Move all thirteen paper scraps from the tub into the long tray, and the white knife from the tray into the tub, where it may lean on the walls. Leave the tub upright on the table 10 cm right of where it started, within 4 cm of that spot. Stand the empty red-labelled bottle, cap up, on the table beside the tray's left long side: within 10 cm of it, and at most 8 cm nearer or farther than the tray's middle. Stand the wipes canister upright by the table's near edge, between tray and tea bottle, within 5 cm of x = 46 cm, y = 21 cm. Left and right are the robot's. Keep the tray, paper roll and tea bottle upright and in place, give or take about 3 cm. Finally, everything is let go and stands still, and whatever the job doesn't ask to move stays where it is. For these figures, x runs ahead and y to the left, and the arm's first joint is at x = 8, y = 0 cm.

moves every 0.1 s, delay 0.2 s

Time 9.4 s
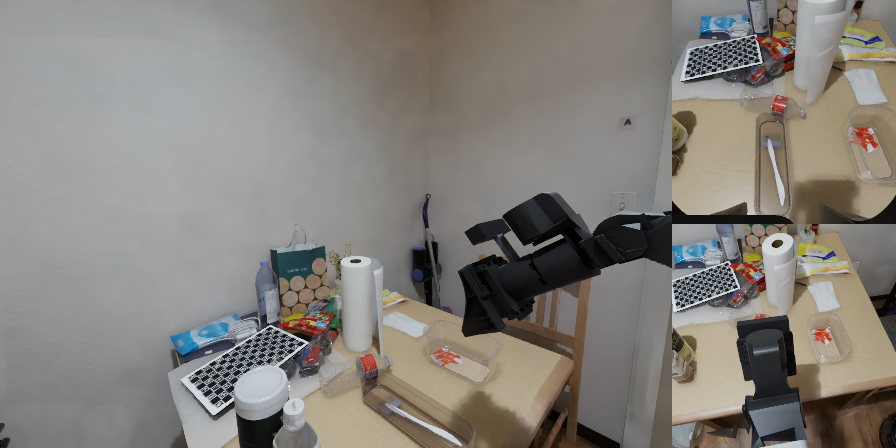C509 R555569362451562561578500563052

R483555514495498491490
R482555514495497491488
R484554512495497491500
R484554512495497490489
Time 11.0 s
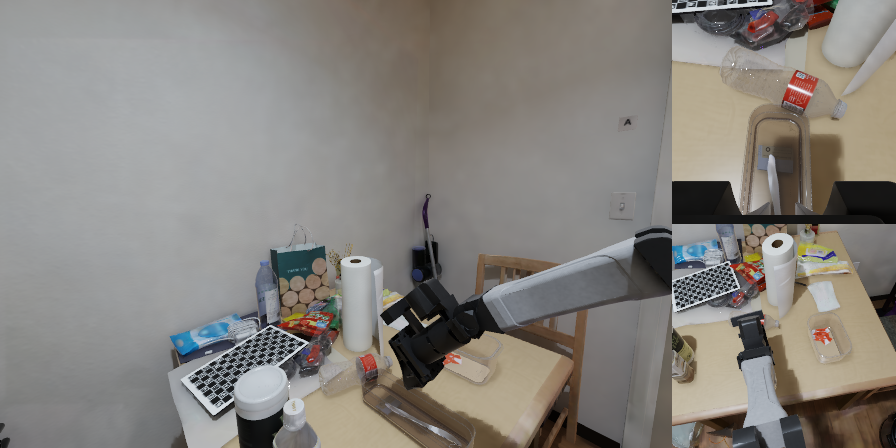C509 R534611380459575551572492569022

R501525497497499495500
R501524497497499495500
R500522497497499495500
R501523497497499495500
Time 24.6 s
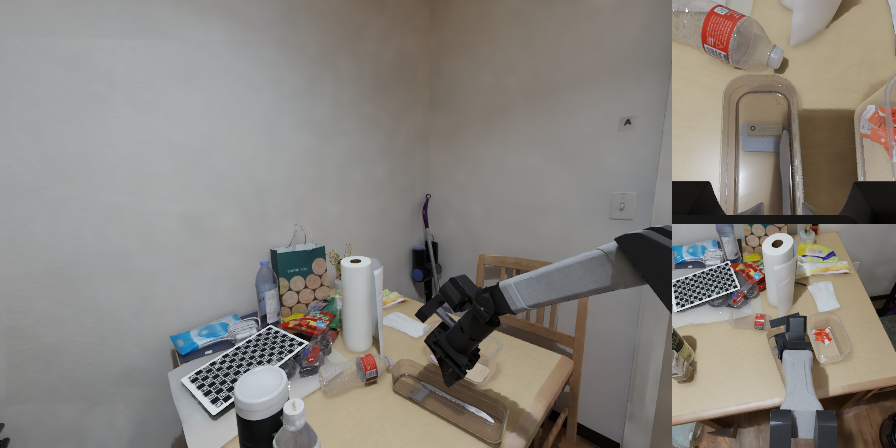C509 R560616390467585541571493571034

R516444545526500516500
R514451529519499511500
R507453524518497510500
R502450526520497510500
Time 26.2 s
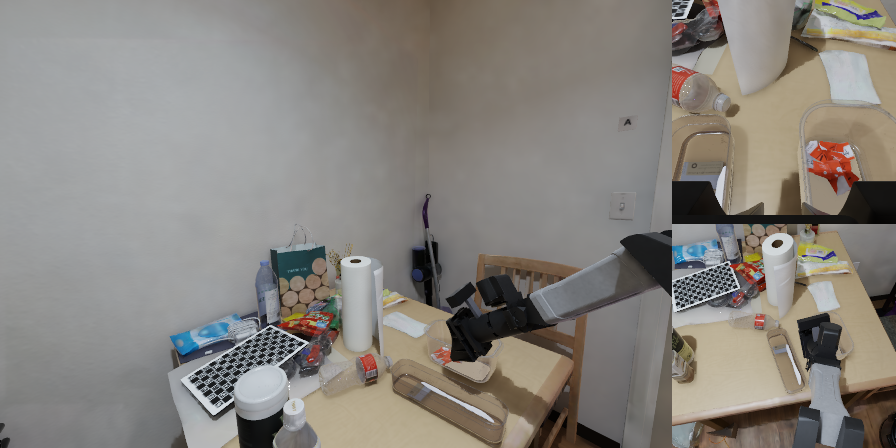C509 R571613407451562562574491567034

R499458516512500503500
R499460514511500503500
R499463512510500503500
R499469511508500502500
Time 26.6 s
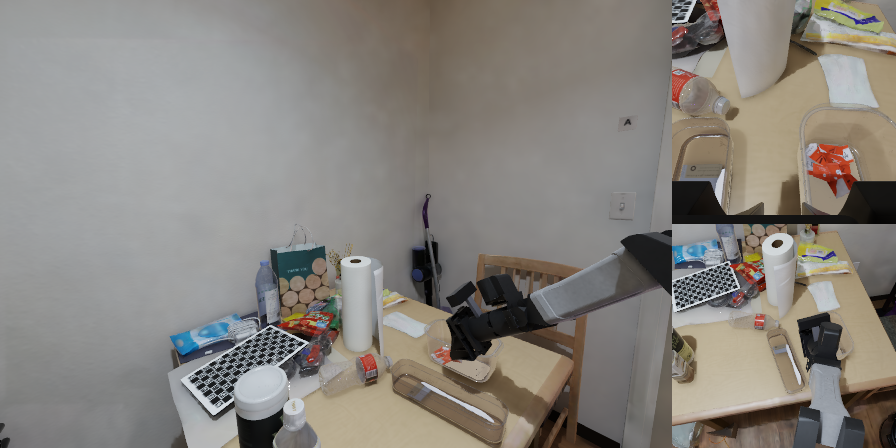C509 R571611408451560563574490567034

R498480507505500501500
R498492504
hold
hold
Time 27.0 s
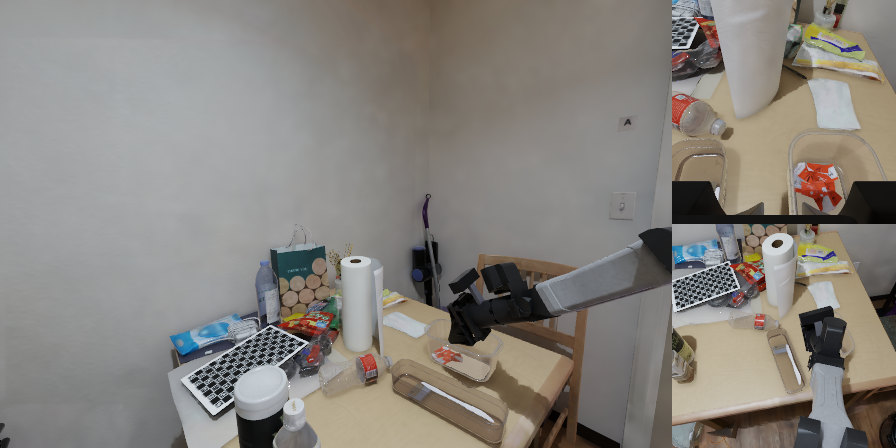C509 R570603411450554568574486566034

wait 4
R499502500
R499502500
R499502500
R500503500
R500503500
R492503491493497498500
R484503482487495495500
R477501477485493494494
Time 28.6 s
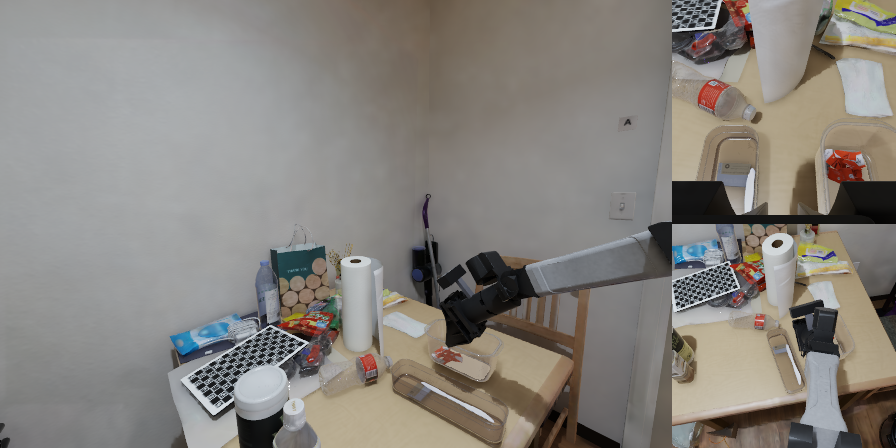C509 R563600402449568552568495573028

R491528487487497495500
R492527490490498496500
R495523495494499497500
R498521497495499498500
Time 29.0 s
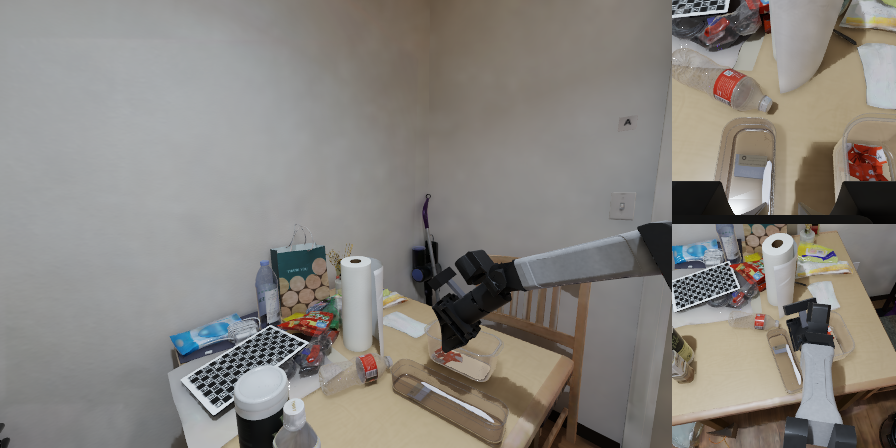C509 R561604399451576543566500575028

R499521497495500497500
R499521497495500497500
R499521496495500498500
R499521496495499498500
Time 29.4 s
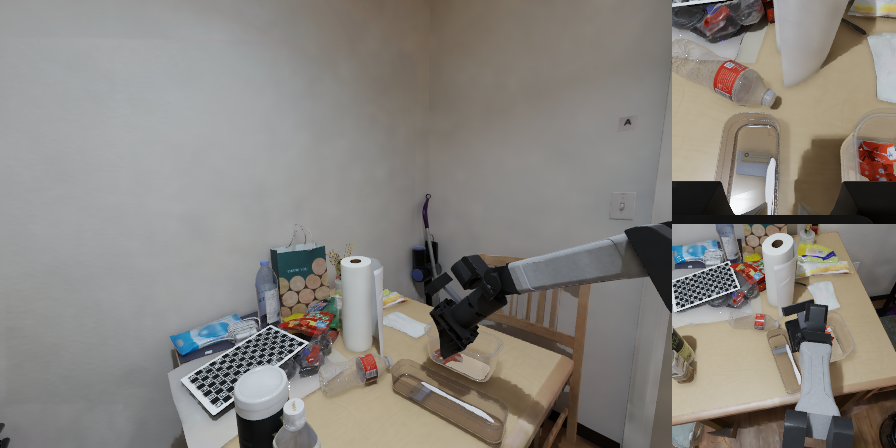C509 R561607399451577541566501575028

R499519496496499498500
R499517496496499498500
R499514496497499498500
R499513496497499499500
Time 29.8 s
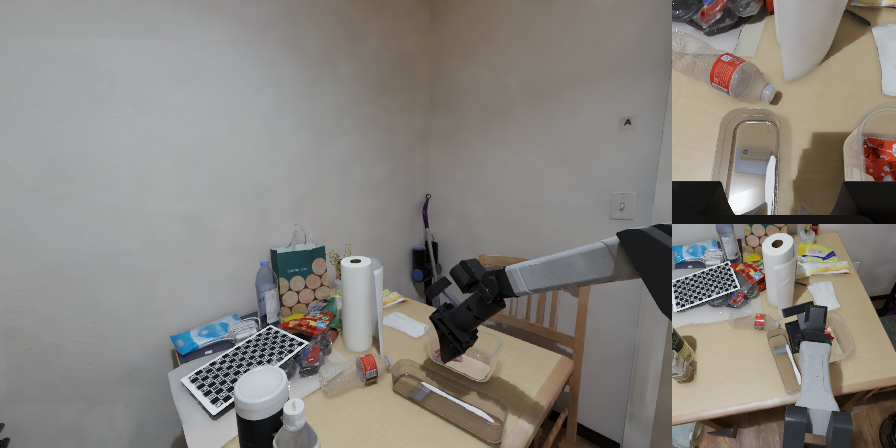C509 R561609399452578540566502575028

R499513496497500499500
R499513496497500498500
R499512496497500499500
R499508497
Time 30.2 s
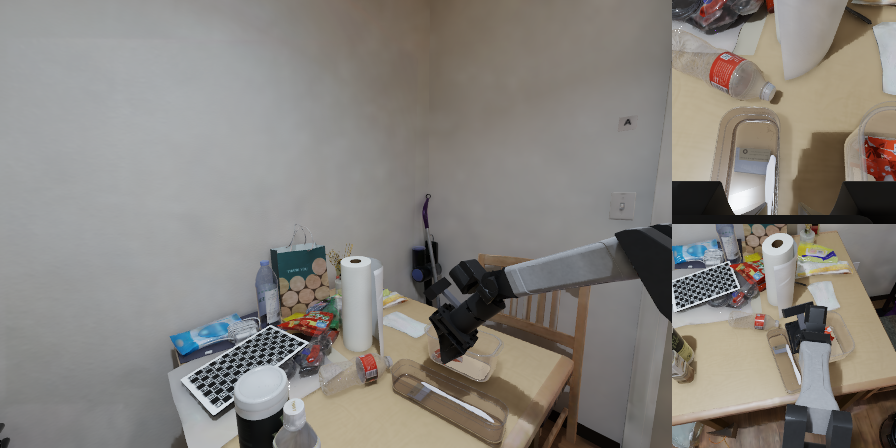C509 R561610398452579539566502575028

R500504498
R500502499
R500502499
R500502499
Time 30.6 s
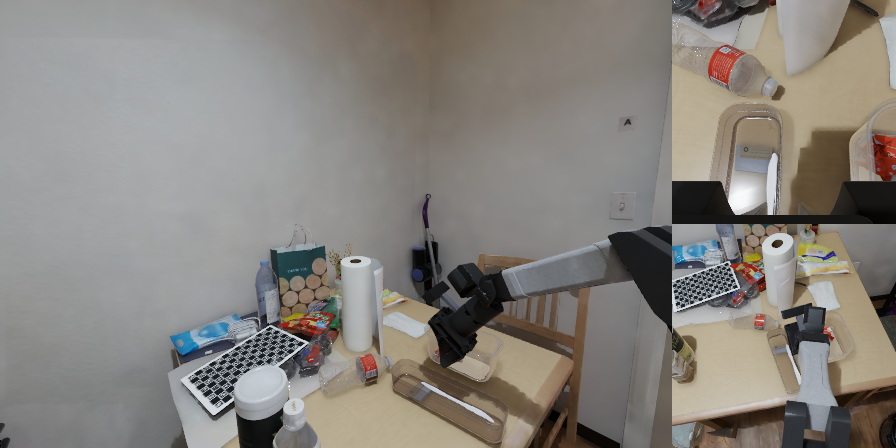C509 R560612398453580538565503576028

R500502499
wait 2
R501508497498501499500
R500515494496503499500
R500514494497503499500
R501517493496503499500
R502517493496502498500
R503518493495502498500
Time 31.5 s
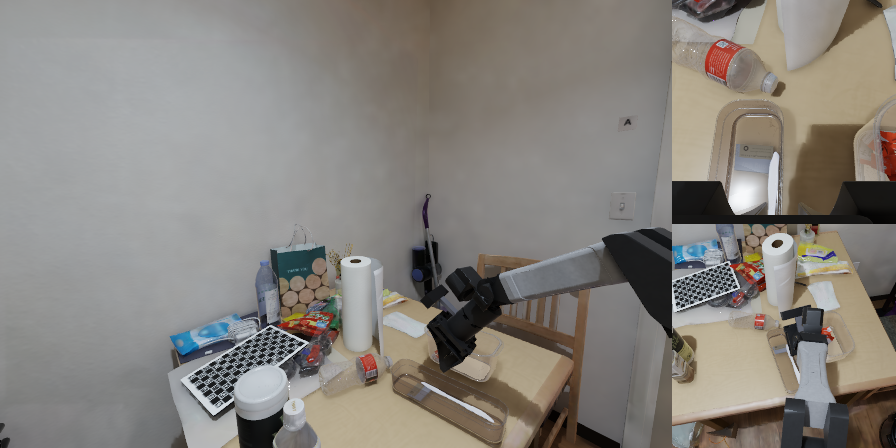C509 R560615397454581537566504575028

R503514494496501499500
R502513494497501499500
R502512494497501499500
R503513494496501499500
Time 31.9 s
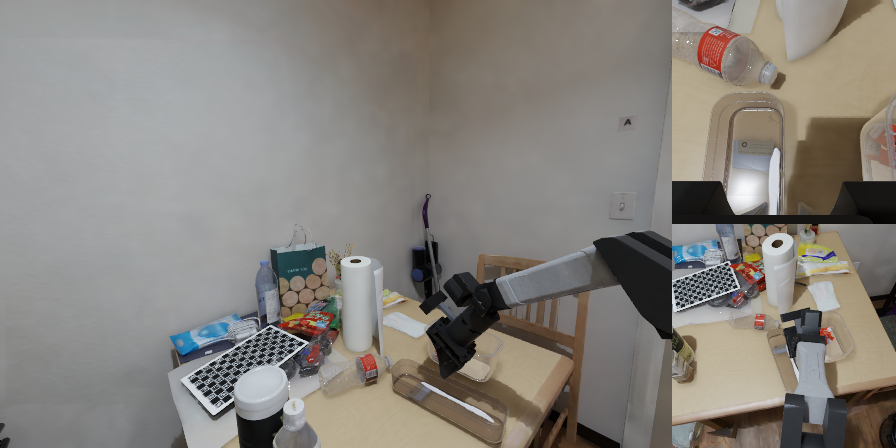C509 R560618397455582535567505574028

R503515494496501499500
R503513494497501499500
R502509495
R502506496
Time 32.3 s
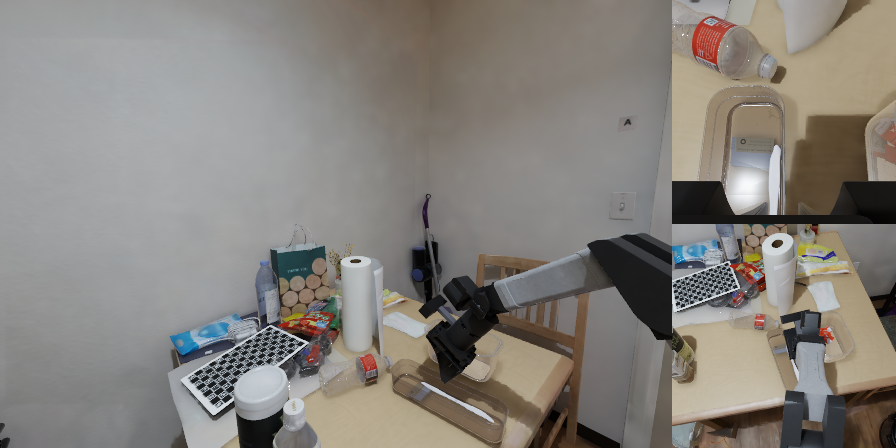C509 R561621396456584533567506574028

R502506496
R501506496
R502506496
R501504496
R501502498
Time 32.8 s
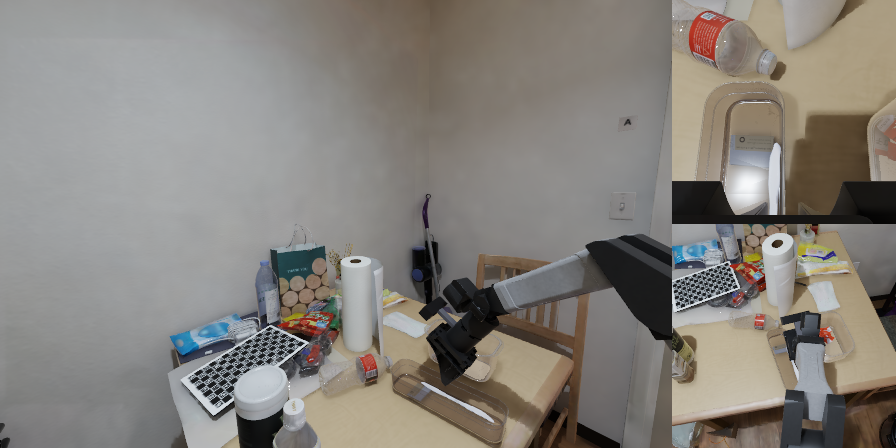C509 R561622395457584533568506573028

hold
R500500500500500500472
R500500500500500500472
R500500501500500500487
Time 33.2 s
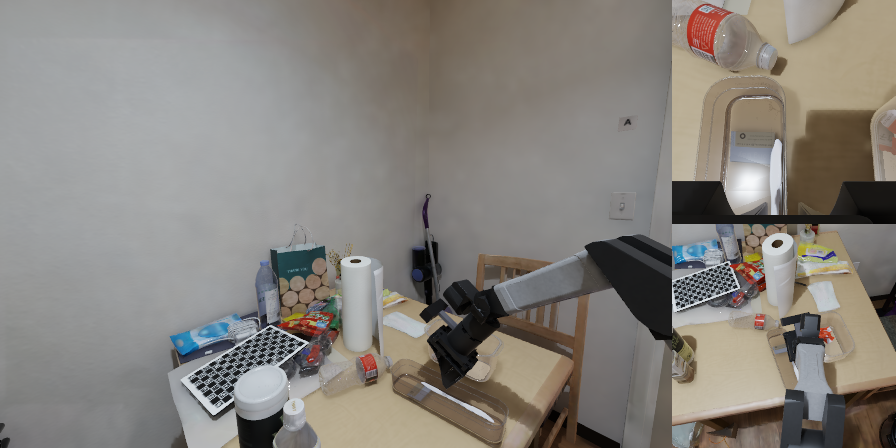C509 R561623395457584532568507573013

hold
hold
hold
hold
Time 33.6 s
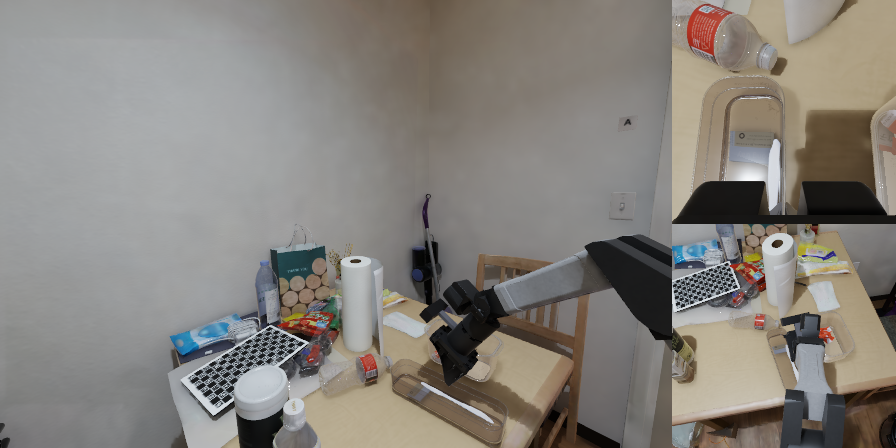C509 R561623395457584532568507573001

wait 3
R496494497
R493488493
R483488486500502500499
R473488479500504501499
R467488474500505501499
R469489473500505501499
R481488481501505501499
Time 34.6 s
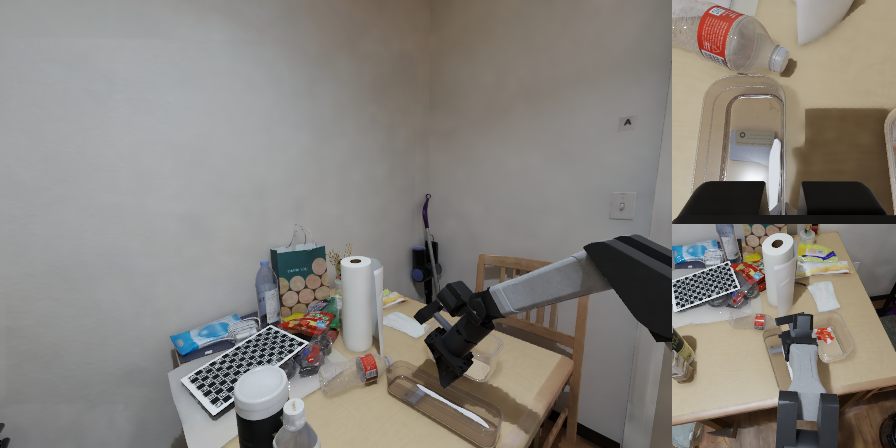C509 R554623390458585532569507572001

R486489486502505501499
R487490490502505501499
R486490490502504501499
R486492491501503501499
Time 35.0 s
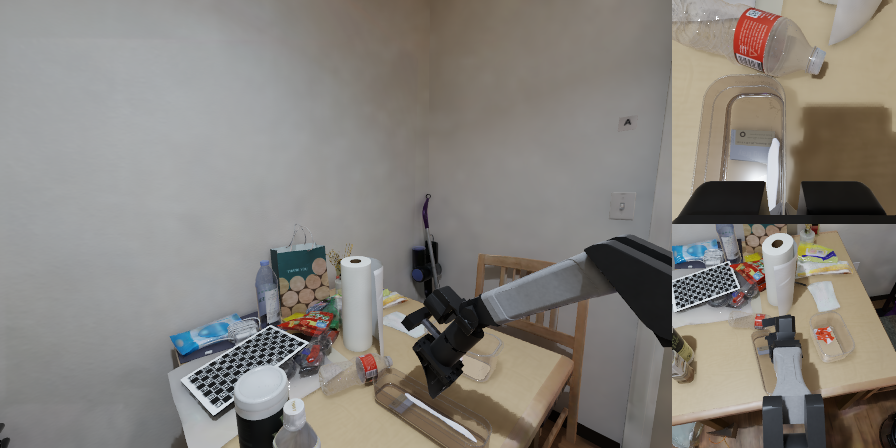C509 R547623385459585533572507569001

R489493493
R491494496
R491494498
R492497499
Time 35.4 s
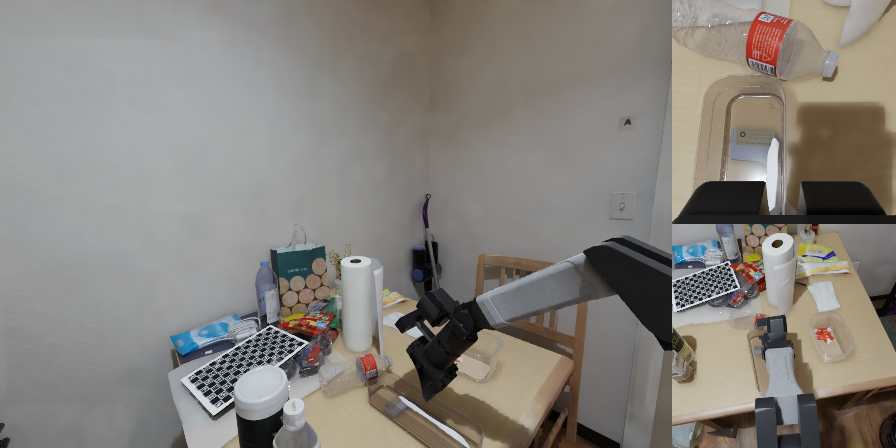C509 R544623383460585534574507567001

R493500500502501501499
R494501501
R496502500
R499502499
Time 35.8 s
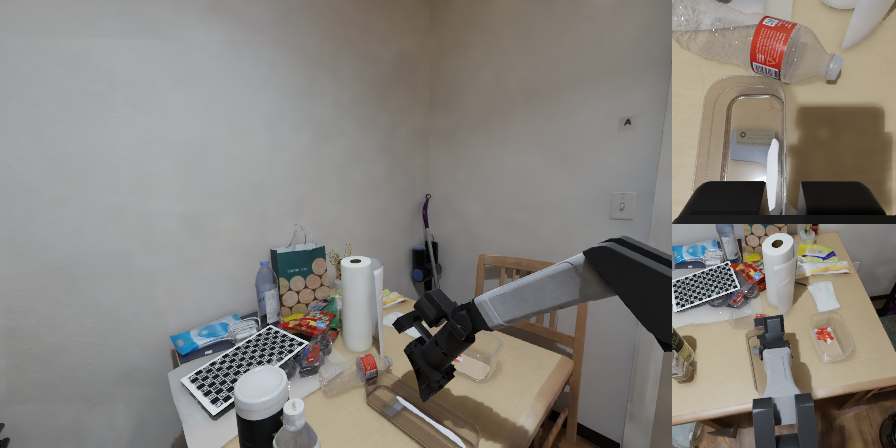C509 R542623383459584536574507567001

R499502499
R499502499
R499502499
R500502499
R500502498
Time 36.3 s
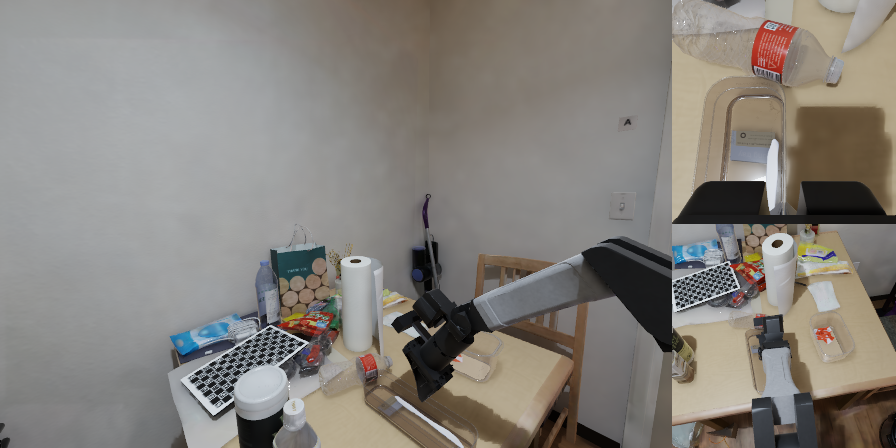C509 R541623383459584536574507567001

R501502498
R501502498
R501502498
R501501498
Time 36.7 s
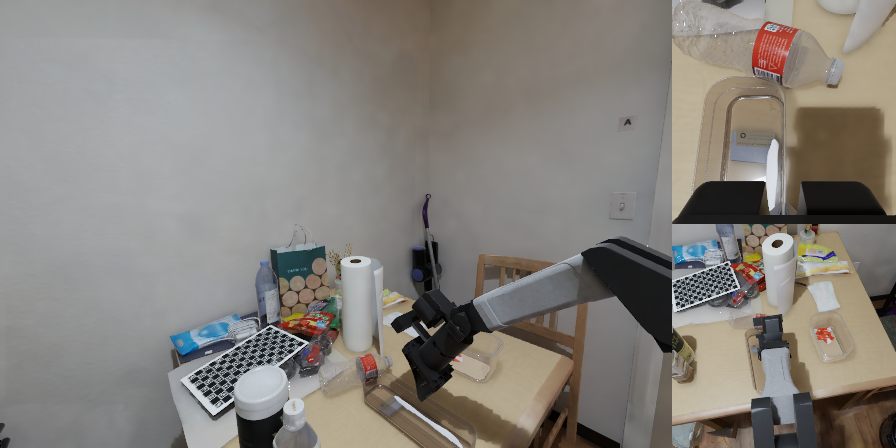C509 R541623383459584537574507567001

R501501498
R501501498
R501500498499500499523
R501499499499500499523
R499487501502499501517
R496471506506500504500
R495458508509500506500
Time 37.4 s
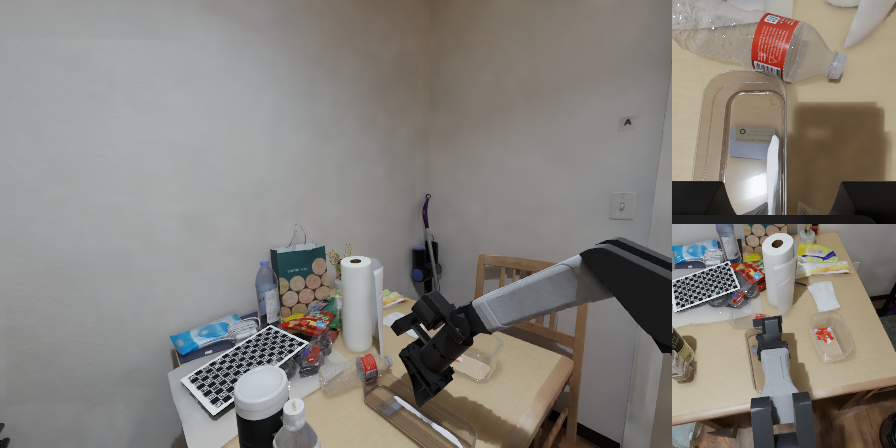C509 R542624382461585536574507566024

R493446509511500508500
R491445509512502504500
R490451507512505499500
R490464505509507493500
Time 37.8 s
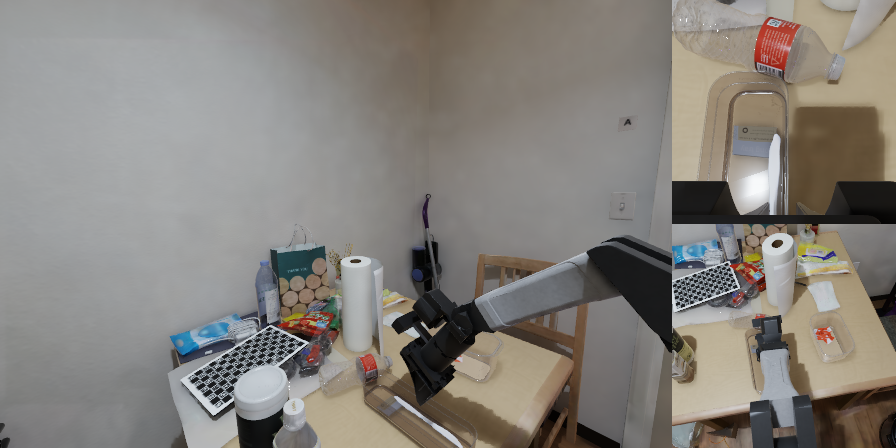C509 R541619382460583539575505566024

R490469508509509491500
R490469515510509494500
R492478515509509493500
R496486512507510491500
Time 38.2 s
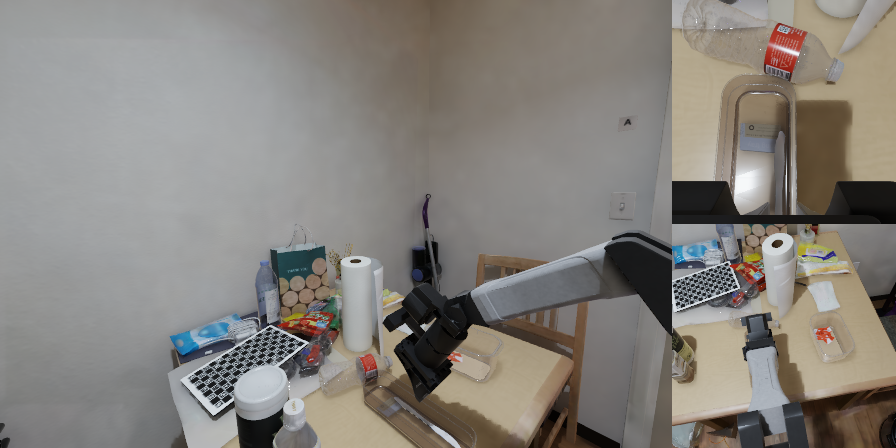C509 R539615379472586544577493563024

R495488511506509492500
R494484512507507497476
R494480515507505502476
R495479515506503503491
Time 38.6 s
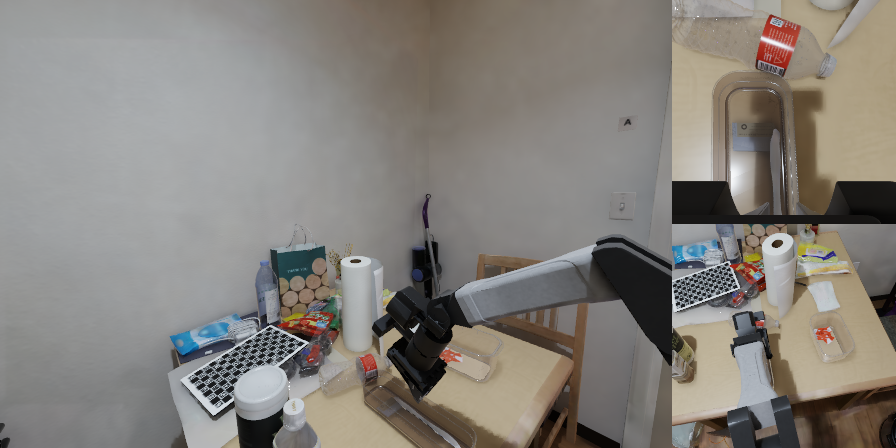C509 R539617378487588546579481558009

R494480514505502504500
R492480513504502505500
R494484510503501504500
R497490505502501503500
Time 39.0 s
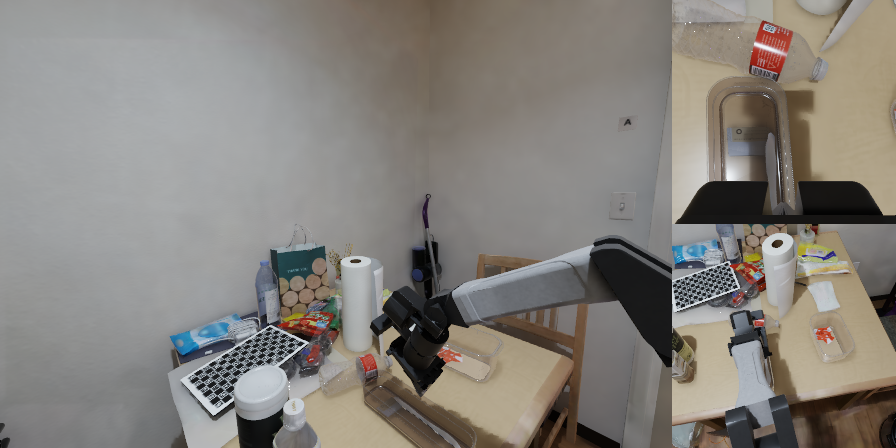C509 R538615380487586550581480556000

R499495502
R500497500
R500497500
R500497500
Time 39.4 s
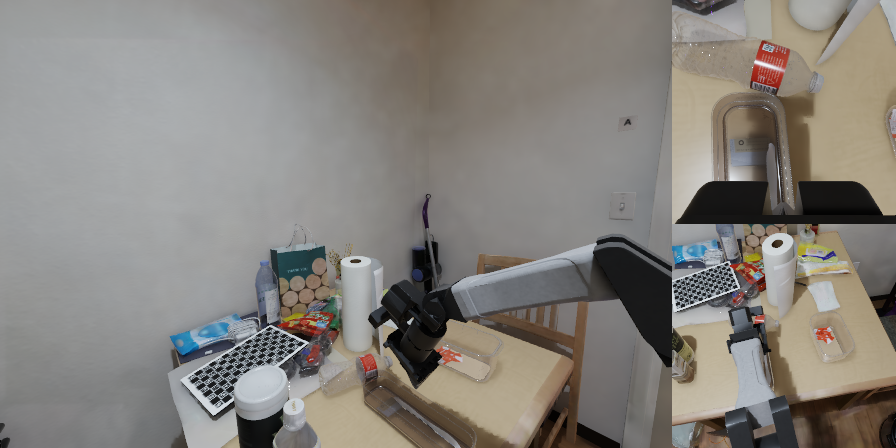C509 R537613381485585551581481555000

R500497500
R500497500
R500497500
R500497500
R500497500
R500497500
R500497500
R500497500
R501511498498499498500
R502523496496499496500
R503524496495499496500
R504531495494499494500
R505538493493500493500
R505538494493500493500
R506538493493500493500
R505535493493500494500
R506535493493500494500
R505532494494500494500
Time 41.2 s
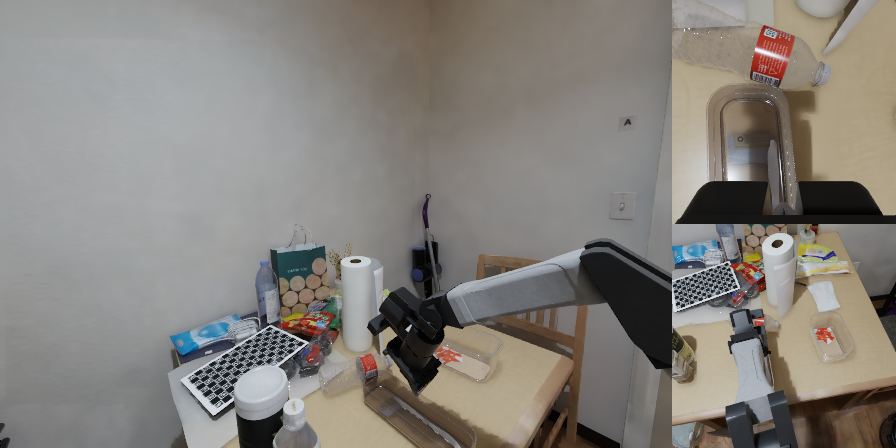C509 R538618381488587548581480556000

R505531494494499494500
R505530494494499494500
R505531494494500494500
R505531493494500494500
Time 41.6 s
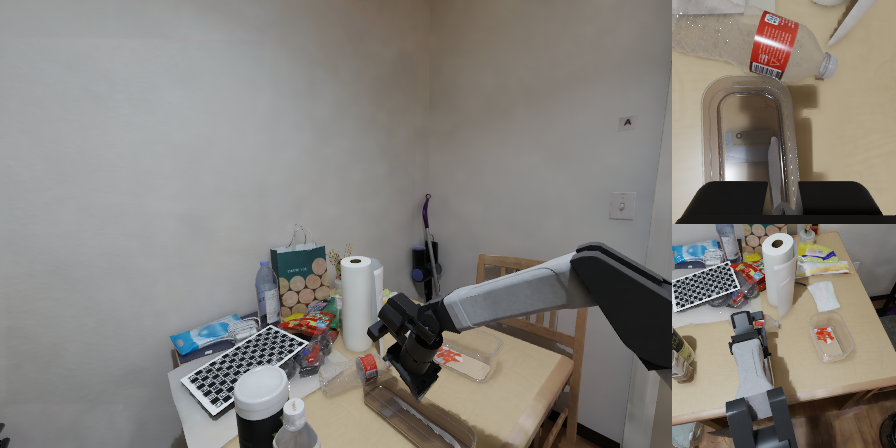C509 R538621380490588547580480556000

R505530494494499494500
R505526494495499495500
R504523495496499496500
R504522495496500496500
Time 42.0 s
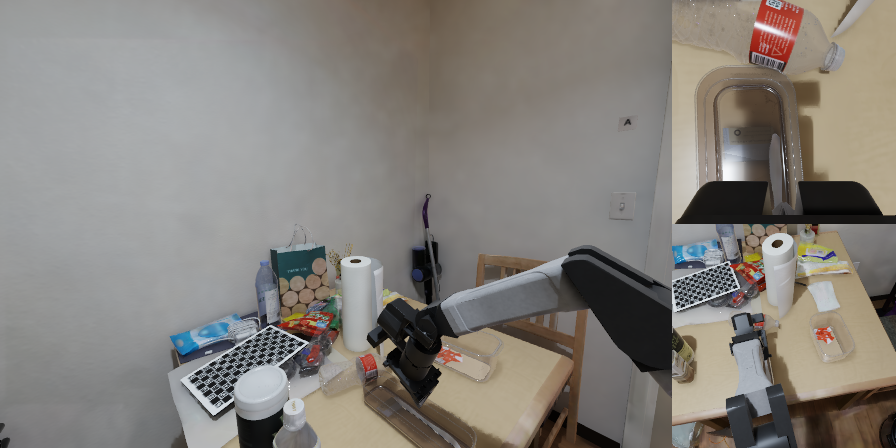C509 R539624380491589545580480556000

R504522495496500496500
R504522495496499496500
R505522495496499496500
R504520495496499496500
R503513496497500497500
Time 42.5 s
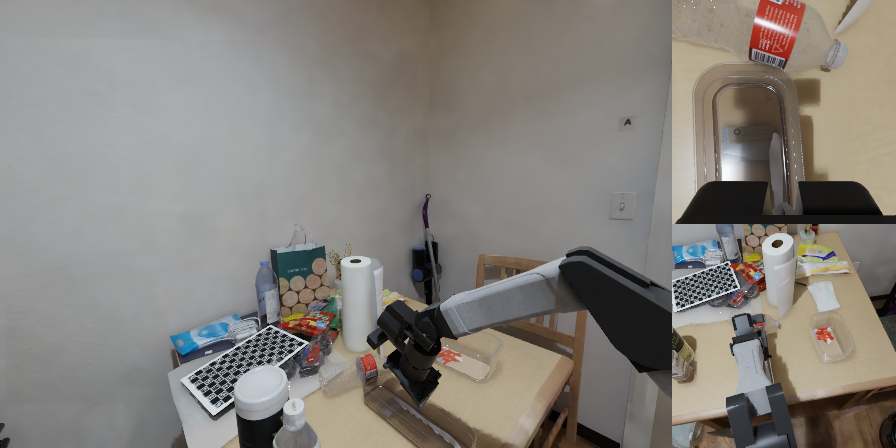C509 R539626379492589544580479556000

R502506497
R501503498
R501503498
R501503498
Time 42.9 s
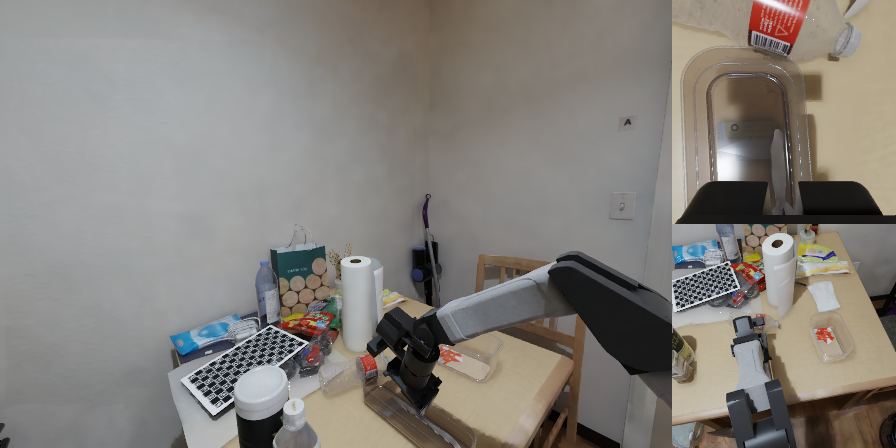C509 R539629379493590543580479557000

R501503498
R501503498
R501503499
R501502499
R501502499
R501502499
R501502499
R501502499
R499503497
R496503495
R494503493
R492503491
R490503489
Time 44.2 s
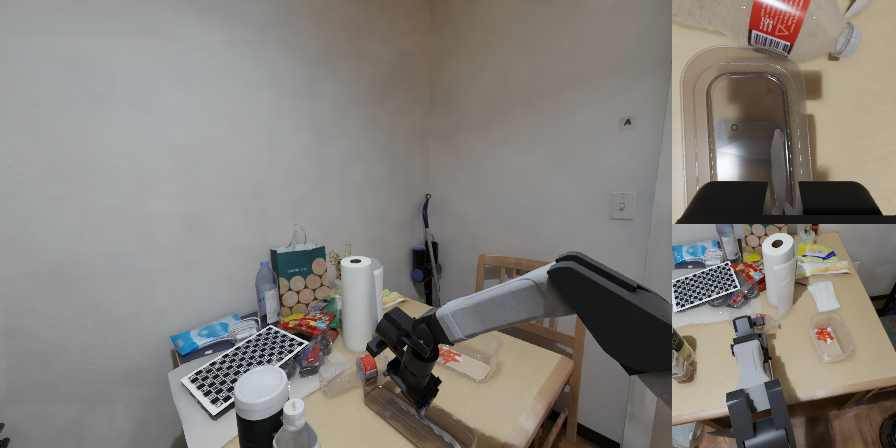C509 R539629379494590543579478557000

R488503488
R488503489
R488503490498499503500
R488497492498499504500
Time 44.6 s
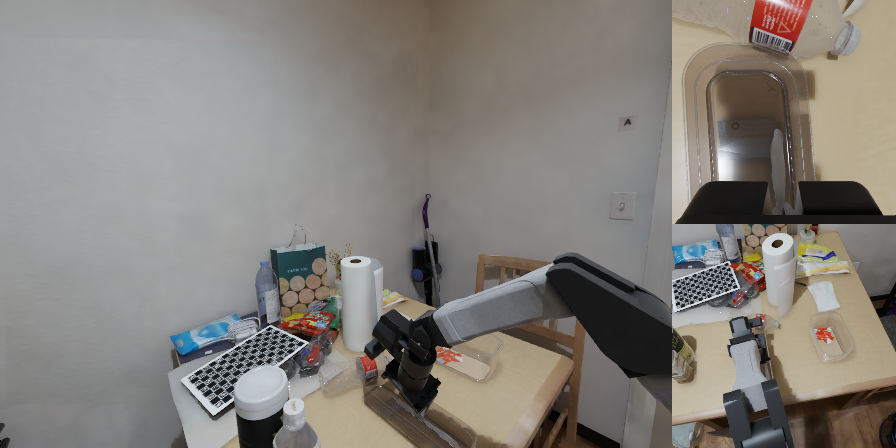C509 R539629378498590545579474555000

R487491493499499505500
R485485494500499507500
R484480497502499508500
R485476497503498511500
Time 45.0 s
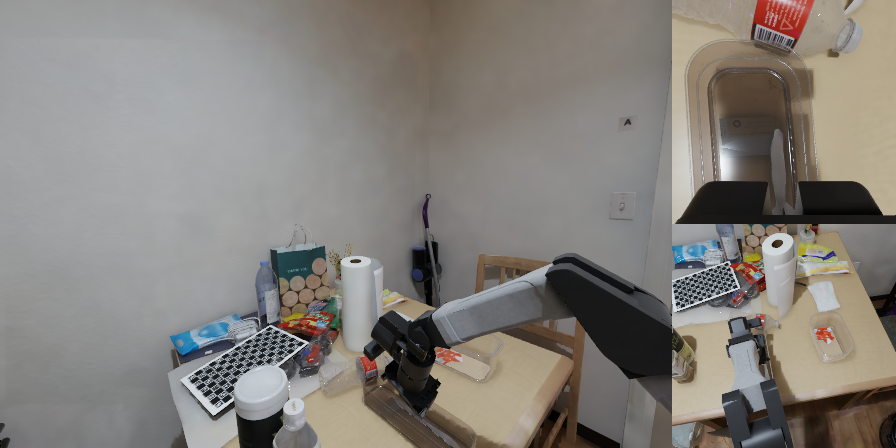C509 R539629377498590544579474555000

R485472496503497515500
R486472494503496519500
R489471494503495522500
R491470495503495522500
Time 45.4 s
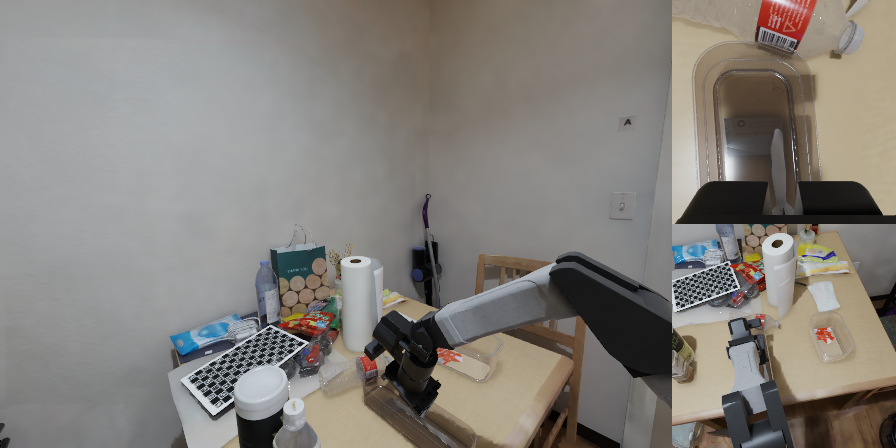C509 R538628376492589545580479556000

R495469496503495522500
R496468499504495522500
R497467499505495522500
R495467501505496517518
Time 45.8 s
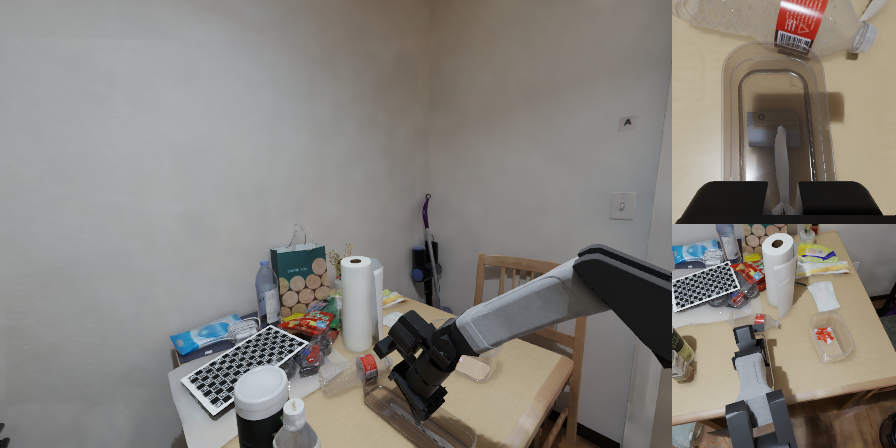C509 R537628373474586543580494559000

R495468502504496512518
R493469504505497509514
R494468506506498508500
R495468508507499507500
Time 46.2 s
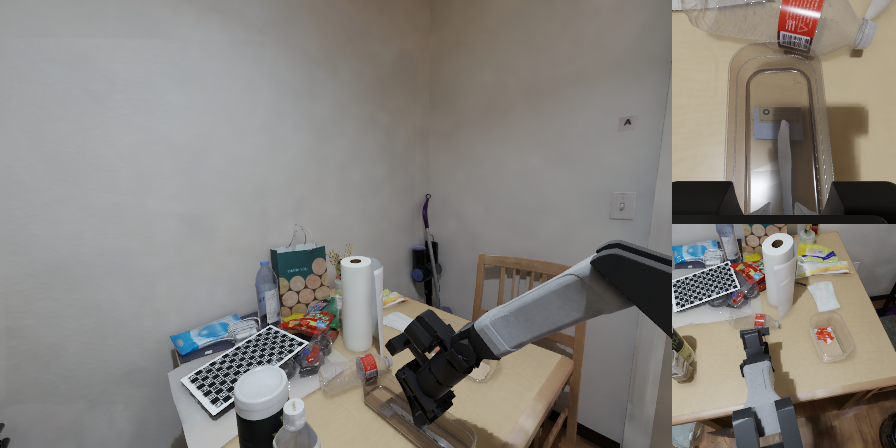C509 R537628371466585540579503561018

R496468509507499506500
R496471508507500505500
R497479506505500504500
R499490503503500502500
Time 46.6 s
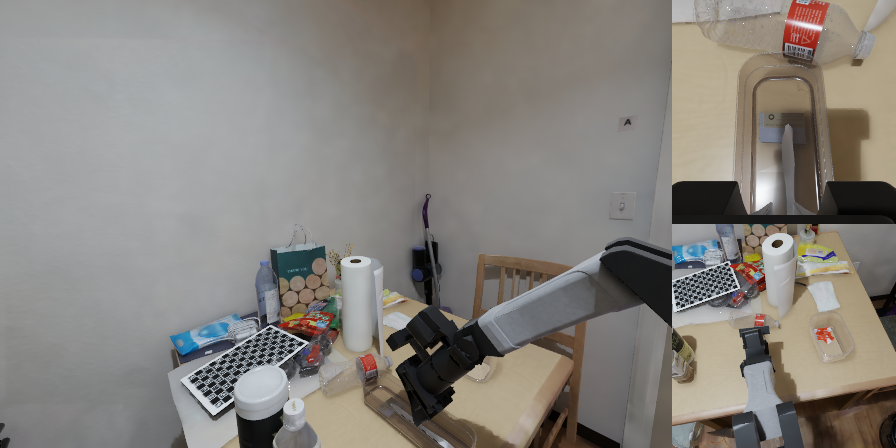C509 R536623373462582543578504562018

hold
R502503499
hold
hold
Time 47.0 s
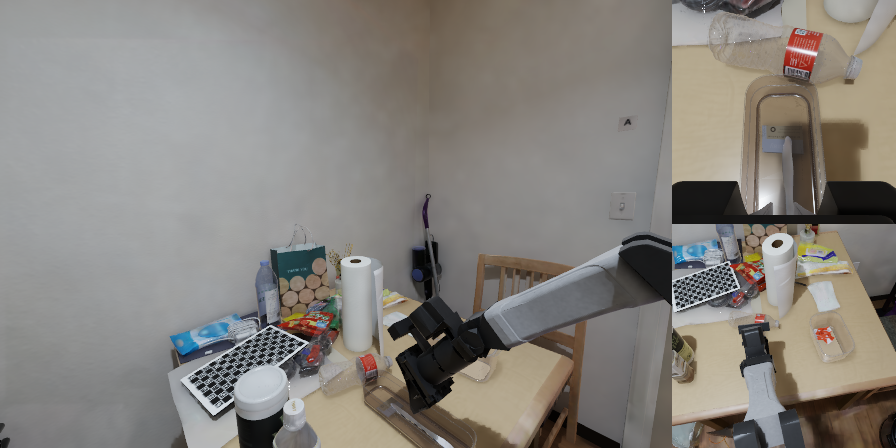C509 R536620373460580545578504562018

hold
R502508500499500497500
R504515500499500495500
R504515500499500495500
R504520498497500495500
R504524497496501495500
R504527497496501495500
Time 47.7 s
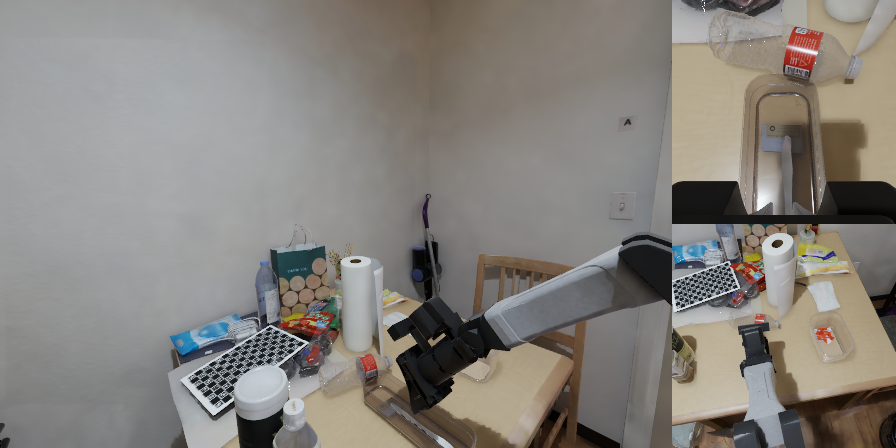C509 R536620373460580545578503563018

R504524497496501495500
R504522497496501495500
R504522497497501495500
R504523497496501495500
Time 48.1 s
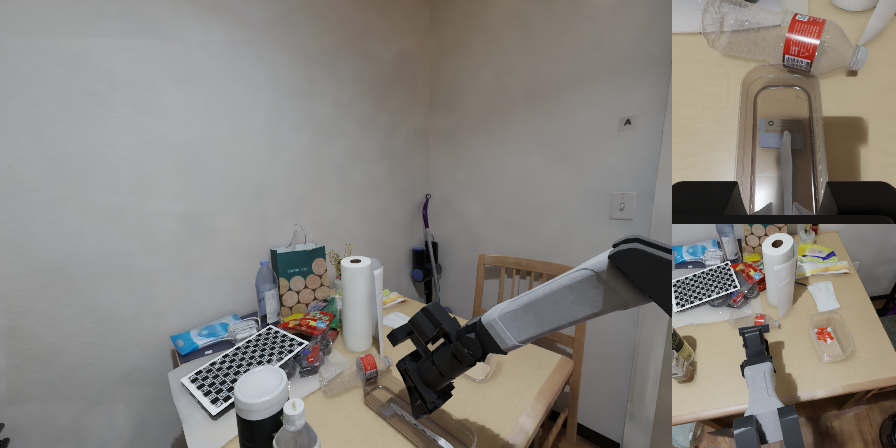C509 R537623373462581544578503563018

R504524497496501495500
R504523497496501495500
R503519497497501496500
R503516498498501497500
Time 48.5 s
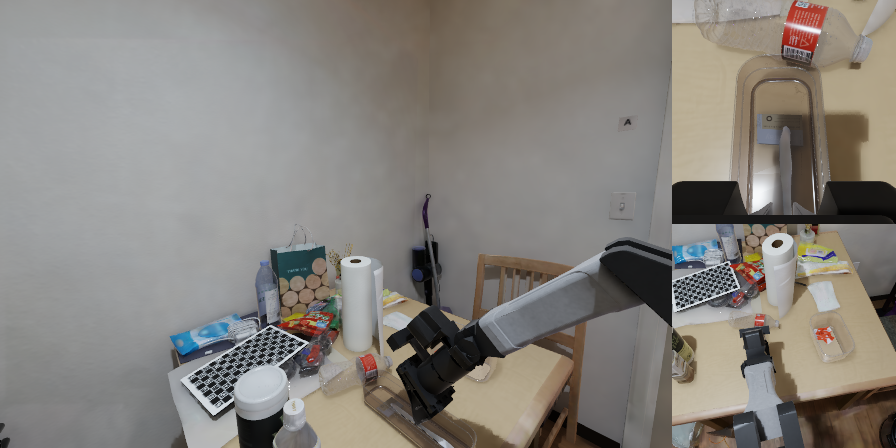C509 R537626372463583542578503563018

R503515498498501497500
R503515498498501497500
R503515498498501497500
R503515498498501497500
R502513498498501497500
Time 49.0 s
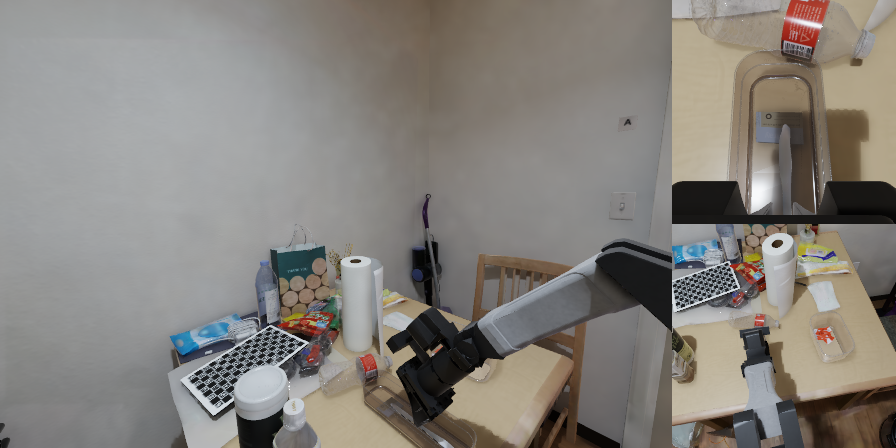C509 R537627372464583542578502563018

R501508499
R500504499
R500504499
R500504499
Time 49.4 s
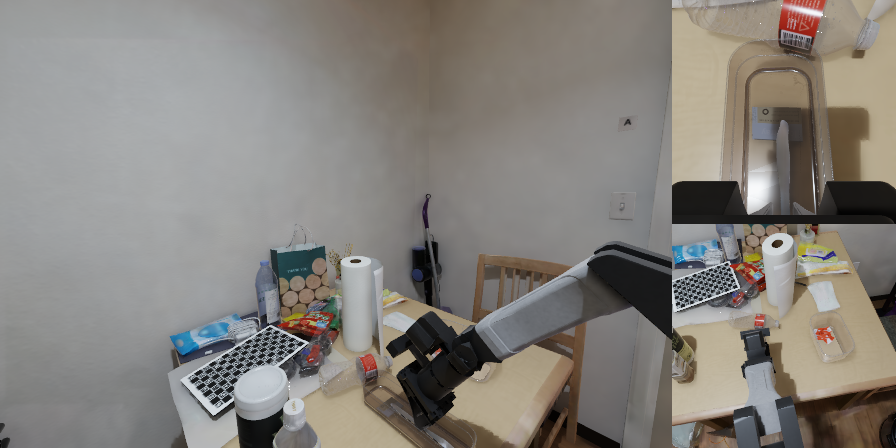C509 R538629372465584542578501562018

R501504500
R501504500
R501504500
R501504500
R501504499
R501503498
R501503498
R501503498499500499482
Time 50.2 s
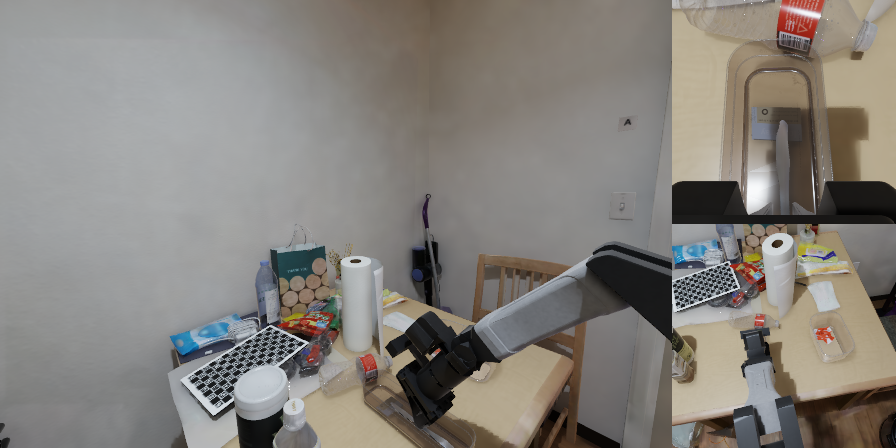C509 R538629373466584542579501562018

R501503498499500499482
R499503496498499501492
R499503496498499501492
R499503496498498501492
